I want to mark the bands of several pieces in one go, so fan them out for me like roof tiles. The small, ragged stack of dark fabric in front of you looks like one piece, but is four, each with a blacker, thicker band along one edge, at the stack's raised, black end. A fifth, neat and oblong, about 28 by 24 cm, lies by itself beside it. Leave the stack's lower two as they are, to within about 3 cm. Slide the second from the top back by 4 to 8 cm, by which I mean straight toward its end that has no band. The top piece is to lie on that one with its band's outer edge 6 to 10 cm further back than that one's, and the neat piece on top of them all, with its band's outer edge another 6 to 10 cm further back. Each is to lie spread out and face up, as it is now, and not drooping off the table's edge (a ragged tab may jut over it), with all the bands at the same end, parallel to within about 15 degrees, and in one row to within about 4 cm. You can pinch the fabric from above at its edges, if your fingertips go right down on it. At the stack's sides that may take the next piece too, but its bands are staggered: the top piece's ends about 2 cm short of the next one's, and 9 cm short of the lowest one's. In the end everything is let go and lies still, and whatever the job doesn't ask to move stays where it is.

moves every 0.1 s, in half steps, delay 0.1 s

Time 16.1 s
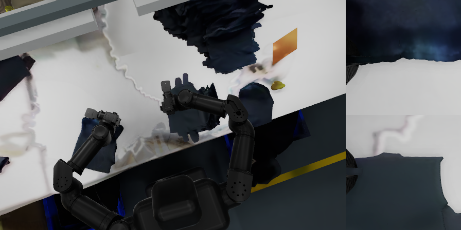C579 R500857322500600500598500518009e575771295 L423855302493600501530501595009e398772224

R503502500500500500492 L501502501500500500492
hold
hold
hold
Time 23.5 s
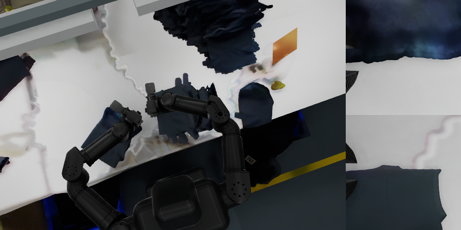C579 R480857319500600500598500518022e557772295 L452850304493600503559502581030e406768235

R500512497
R500514497
R503512497
R503510497
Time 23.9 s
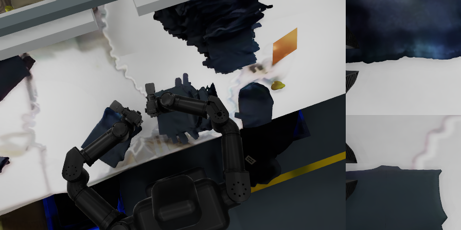C579 R480858319500600500598500518022e556772294 L452850304493600503559502581030e406768235

R500500500
hold
hold
hold
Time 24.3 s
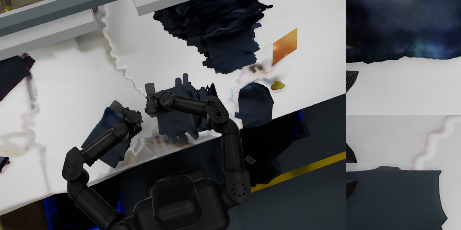C579 R480858319500600500598500518022e556772294 L452850304493600503559502581030e406768235

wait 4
R500502500500500500478
R500502500500500500478
R499502499500500500486
R499500499500500500492
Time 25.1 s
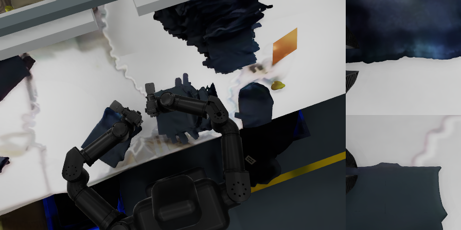C579 R480858319501600500598499518009e556772294 L452850304493600503559502581030e406768235

R499500499500500500492
R499500499500500500492
hold
hold
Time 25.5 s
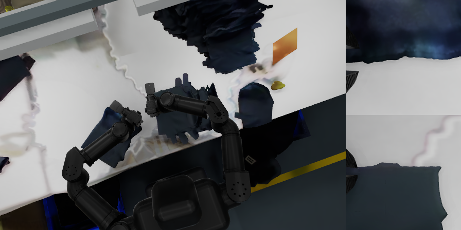C579 R480858319501600500598499518009e556772294 L452850304493600503559502581030e406768235

hold
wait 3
R493494498 L490500507
R485486498 L479498513501496499500
R479482497 L472496517503494500500
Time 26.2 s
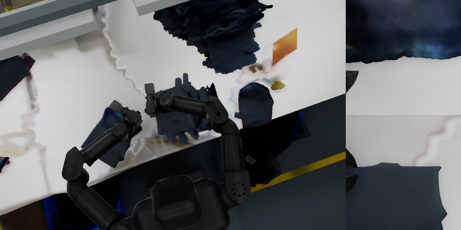C579 R478857317501600499598499519009e555772294 L450850305493600503558501582030e406768235

R487484504 L484496512
R484490503 L487496512501498501500
R477494502 L481496515501496501500
R473496500 L476494519503496500500
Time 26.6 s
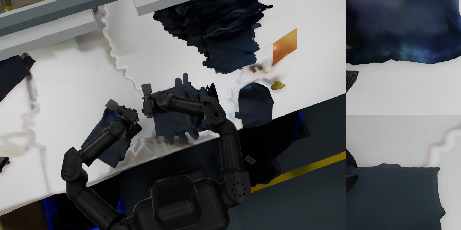C579 R475856317501600500598499519009e552772294 L446849307492600504555501583030e405768235

R474496501 L476494519503496500500
R477496502 L477496516500494500500
R483500502 L478498514
R487504504 L478496517503496500500
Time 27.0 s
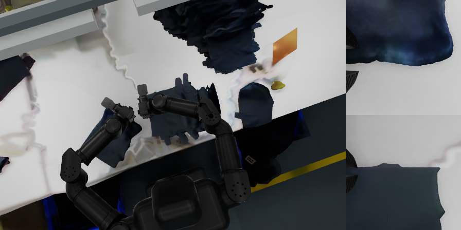C579 R470856316501600500598499519009e547772292 L440849310492600504552501585030e405767235

R489506502e489512494 L479496519503496500500
R490508501e490514492 L476498519501496501500
R487508501 L476498519501494501500
R491502502501502501522 L481498517
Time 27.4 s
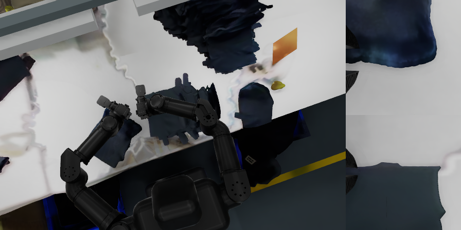C579 R467858316501600500598499519009e544774291 L435849313491599505549501587030e405767235

R497500503501502501522 L481500517503496500500
R501498504499500501518 L478500517
R501498504500500500507 L479502516501496501500
R501498504 L485502513e504512502
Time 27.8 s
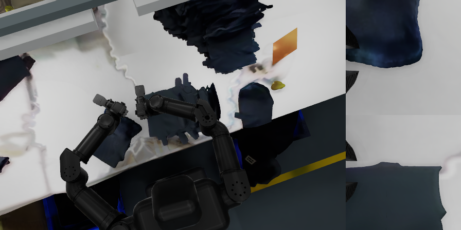C579 R467858316500600500598500518029e544774291 L430849316490599505546500589030e406767235

R500494503 L488502514503498500500e507514502
R500490503 L485508513501496499500
R501488504 L479508516500494500500
R500486503 L481506517
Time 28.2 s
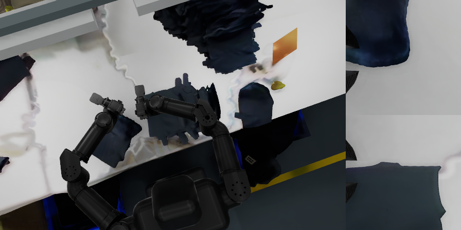C579 R467857316501600500598499519029e544774291 L426850319489599506543499590030e407768236

R499484501501496501500 L482508516503496500500
R494482497504490504500 L479508516
R492480497504486504500 L478508514500496500500
R493484498503490503500 L485506513
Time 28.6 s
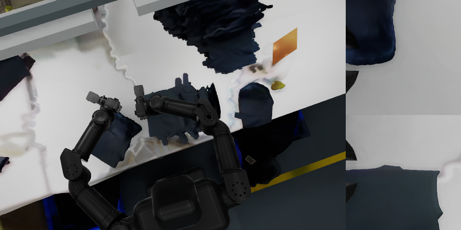C579 R466854315499600502597501524029e545772292 L421851322489599507540498592030e408769237

R489482497507486505500 L488506511501496501500
R485480489510476508500 L487508512e510516505
R486482491505478506500 L487508512e510516505
R486490491507478505500 L497506506
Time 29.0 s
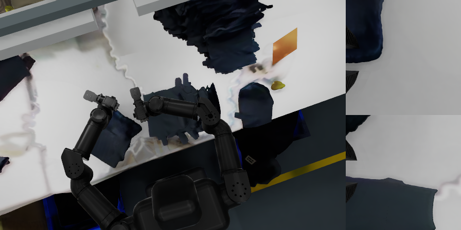C579 R463851313494600505593504537029e546770293 L417852324488599507538498592030e409770238

R482494489511474506500
R486496488507482505500 L506500500
R489496491505482506500 L506500500
R486498491508478506500
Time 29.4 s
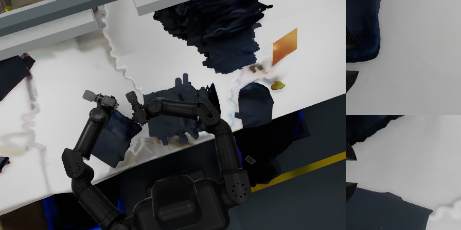C579 R460850311487599511585505553029e546769293 L417852325488599507538498592030e410771238

R488496489507480505500
R488496489505482506500
R486496491507482505500
R490498492507482505500
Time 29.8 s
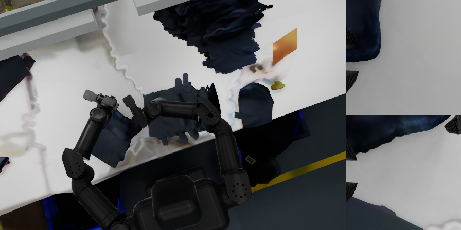C579 R457849309483598513577506563029e546768293 L418852325488599507539498592030e410771238

R490498492506486503500
R492500494504488502500
R492502497504488504500
R493502495503490503500
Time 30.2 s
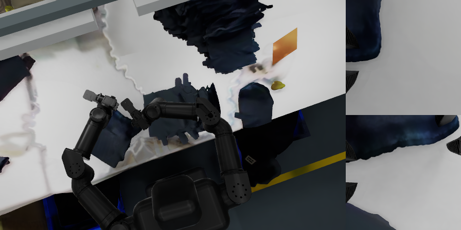C579 R455849307478597514571506571029e546768293 L418852325488599507539498592030e410771238

R496504496504490502500
R494502497504490502500e500510497
R495502494501492501500
R493502493501494501500
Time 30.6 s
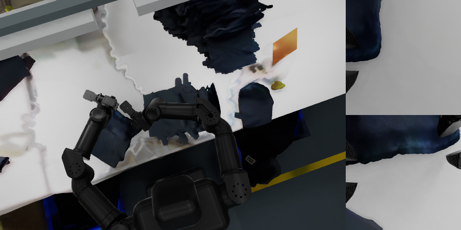C579 R454850306476596515566505575029e546768293 L418852325488599507539498592030e410771238

R497502497
R497502497501496501500
R497504497501494501500
R497506494501494501500
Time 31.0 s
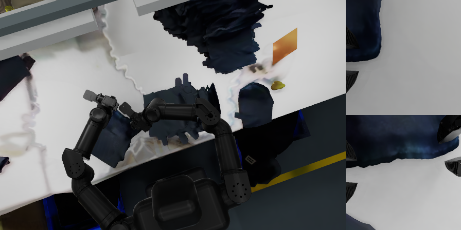C579 R453850306474595515563505578029e546769293 L418852325488599507539498592030e410771238

R497506497501494501500
R497506497
R499506499503496500500
R497506497503494500500
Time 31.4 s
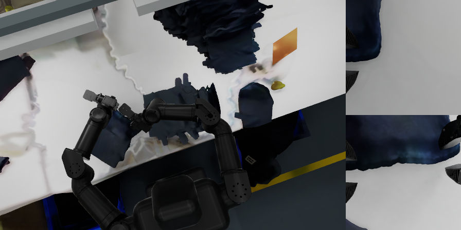C579 R452851305473595516560504580029e546769293 L418852325488599507539498592030e410771238

R497508494501494501500
R497506497
hold
hold
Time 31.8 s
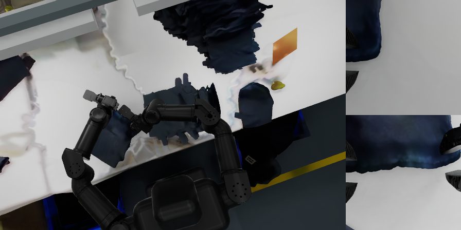C579 R451852304472595516558504581029e546769293 L418852325488599507539498592030e410771238

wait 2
R501502499 L500504500500498500500
R500504497 L500506500
R499506496 L497506500
R499506496 L496506501500496500500
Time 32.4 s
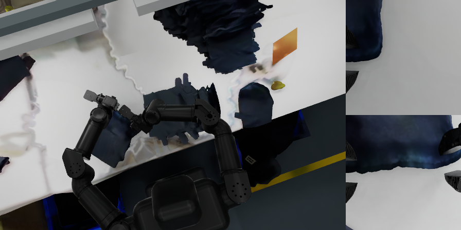C579 R451853304472595516558504581029e546770293 L418853325488599507538498592030e410771239

R499504496 L497504500
R499506499 L500506500
R500506500 L499506501
R500508500 L497508500
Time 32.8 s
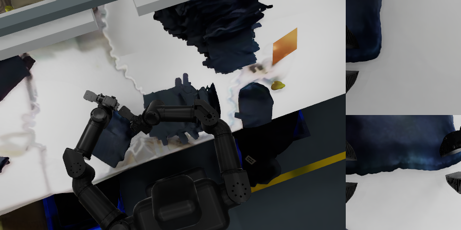C579 R451854303472595516558504582029e545770292 L418854325488599507537498593030e411772239

R501508501 L497508500
R500508500 L497508500
R500506500 L499508499
R500506500 L499508499
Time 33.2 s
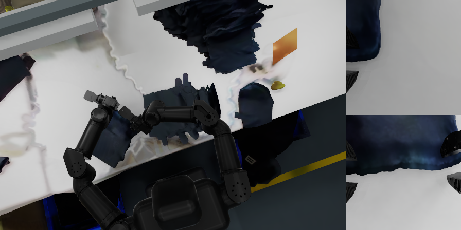C579 R451855303472595516558504581029e545771292 L418855325488599507537498593030e411772239

R501508501 L499510499
R500508500 L499512499
R500500500 L500500500
R500500500 L500500500
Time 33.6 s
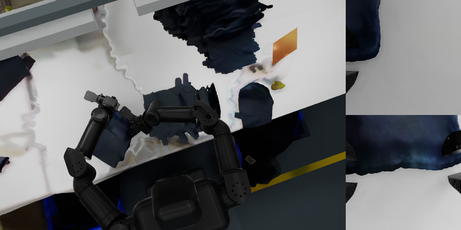C579 R451856303472595516558504581029e545772292 L418855325488599507537498593031e411772239

L500500500
hold
R500500500500500500470 L500500500500500500469
R499504501500500500470 L499500499500500500469
R501504501500500500480 L500502500500500500479
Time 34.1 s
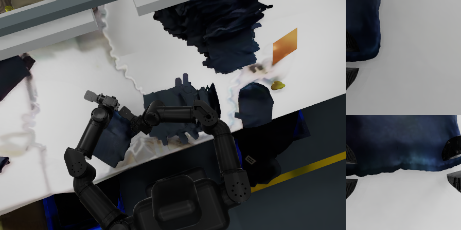C579 R451856303471594516558504581009e545772292 L418855325488599507537498593009e411772239

R504504502500500500492 L500502500500500500492
R504504502501500499492 L500502500500500500492
R504504502501500499492 L500502500500500500492
R503504500
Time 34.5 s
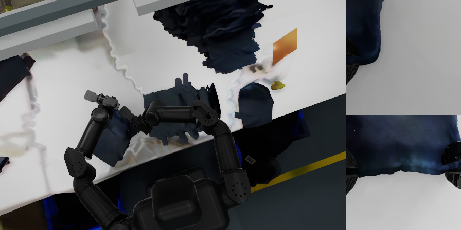C579 R451856303471594516558504581009e545772292 L418855325488599507537498593009e411772239

R503504500
R503504500
R503504500
R500500500 L500500500
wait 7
R501484499500500506492 L500484500502502496492
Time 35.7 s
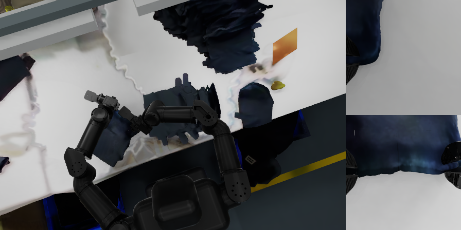C579 R451856303471594516558504581009e547771293 L418855325489599507537498593009e410771238

R502466496497500511492 L501466501505504490492
R502442493498506515492 L505440509508512488492
R500426492499510517492 L511426515509518486492
R505420488499514514492 L523418520509524486492
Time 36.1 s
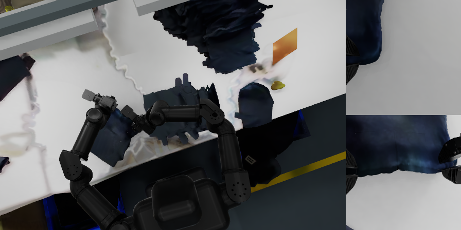C579 R452847303464592517561510579009e553771294 L420846326497599511545492589009e408769237

R508420488498518513492 L530418521509528489492
R509426486499520511492e540516499 L539422522510530491492e501484504
R512432486501524510492e533522497 L540430521510530491492e505488509
R511438479500526508492 L550438520509530492492
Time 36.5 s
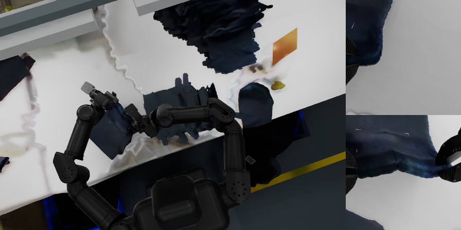C579 R455832301461589523572514568009e561772295 L428831329508598517562482576009e407764238

R514438482500528506492 L551440518510530493492
R516440482500528506492 L557438519510532493492
R518442484501528507492 L554442516509530492492
R519448483500528506492 L562446515510530491492
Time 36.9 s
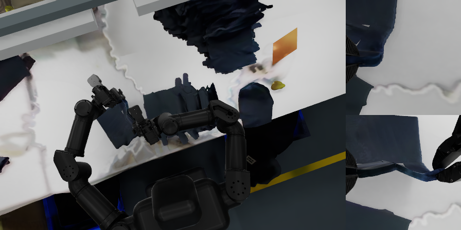C579 R459821299464588532585516550009e564773295 L441820332518596520577474558009e411760241

R521452484501530504492e500474508 L563450513510530491492
R516466488503522503492e499462511 L548464508507522493492
R512478492503510500492 L527478506504512496492
R510488496500508500492 L515486502503506497492
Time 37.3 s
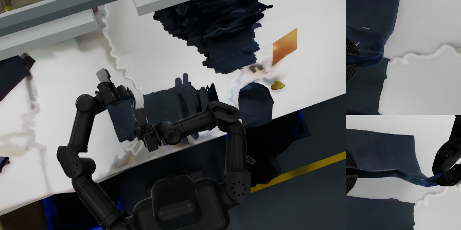C579 R462814297469587539592517535009e564769296 L451813334526594521584467543009e415758245

R506488497501508501492e500468508 L518486502503506497492e508508506
R504488496501506501492e498456510 L518486502503508497492e511508506
R507488499503504500492 L518492502502506496492
R507490499503506500492 L511492503503504497492
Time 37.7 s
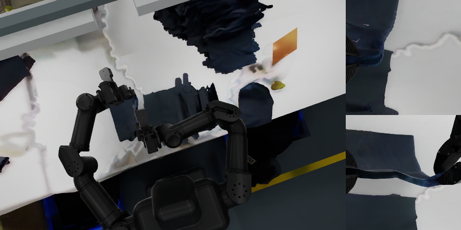C579 R463812296470587540593518531009e564765297 L454811334529593521585465539009e416759246

R506490497e497466506 L510492502503504497492
R502492496500504500492e495454507 L510494502501504499492
R504490502 L510494502501504499492
R503492497501502501492 L510492502
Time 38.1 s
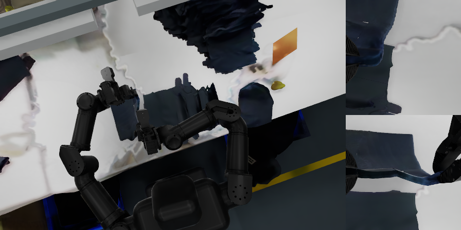C579 R465811296472586542595517528009e563760297 L457811334531593521586463536009e417759246

R503492497501504501492 L507492502501504499492
R503494497e494454503 L507492502
R500494497e493442504 L506492503
R504488502503502500492 L506492503501502499492
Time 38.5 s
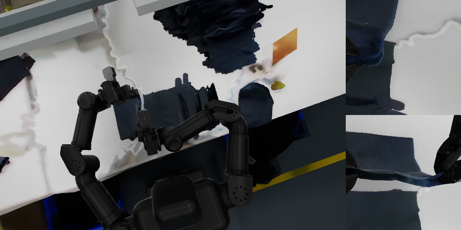C579 R465811296472586542595518526009e563755298 L458810334532592521586463534009e418758247

R504494499 L506492503
R503494497500502500492e492462500 L504492502501502499492
R501494499501504499492e489452499 L507492502501504499492
R500490500 L507492502
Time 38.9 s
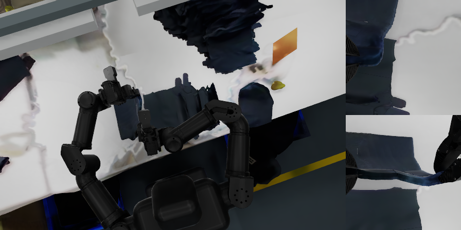C579 R466810296474586543596518523009e562749298 L459809334533592521587462531009e419758248

R502494496 L506492503
R503494497500502500492e494464497 L504492502501502499492
R503494497e492454494 L507492502
R501492501503502500492 L503492503503502500492
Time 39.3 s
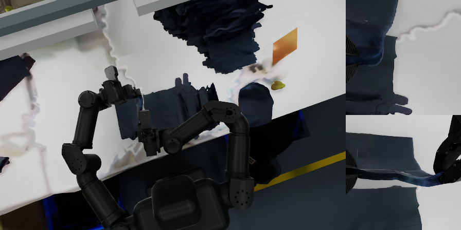C579 R466809295474586544596518521009e560743297 L461809334534592521587461530009e420758248

R500496500 L503494503
Re497488497 L501494501
Re499488499 L499496501
R499496499 L497496503
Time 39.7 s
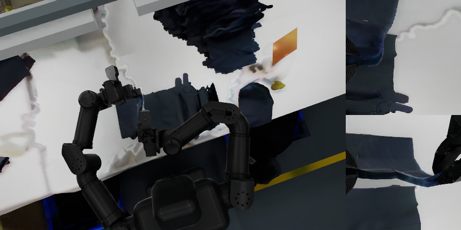C579 R466809295475586544596518521009e560741297 L461808334534592521587461529009e420758248

L497496503
hold
hold
hold
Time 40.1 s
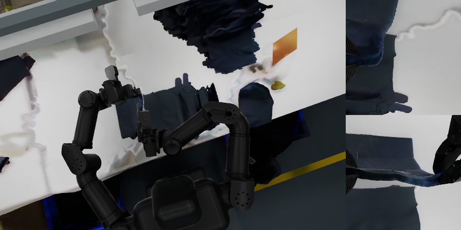C579 R466809295475586544596518521009e560741297 L461808334534592521587461529009e420758248

hold
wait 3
R511508501 L510508502
R518516502 L518514502
R524520503 L525520501501498499492
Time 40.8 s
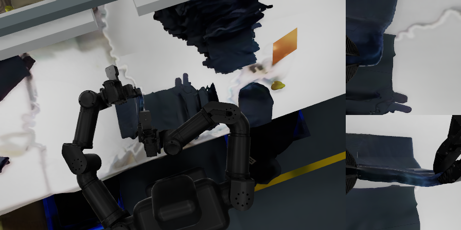C579 R468810296474586545596518521009e561740297 L462809335534592521587461529009e420758248

R524520503499500501492e517486498 L524522503
R524522503e517482498 L520522501
R525518504 L520520504
R527520503500502500492 L525520501501498499492
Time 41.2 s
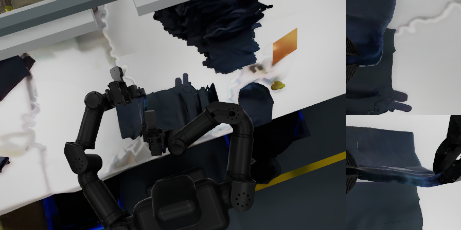C579 R472814296474586544596519521009e564739297 L467813335534591522587460529009e420761248

R524520503 L524520503
R523522501 L520522501
R524520503 L521522503
R525520501499502501492e518498500 L524522503501498499492e507524499
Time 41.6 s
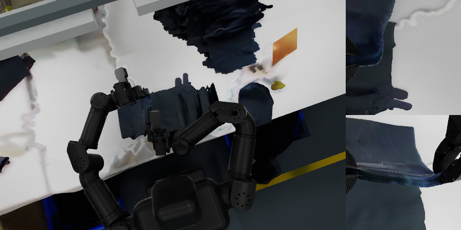C579 R477817297474586545596519520009e568740297 L472816336534591524587460530009e421763249

R525522501e517498498 L524522503e504526499
R523520501 L523518501
R521520503 L523518501
R522520504 L521520503503498500492
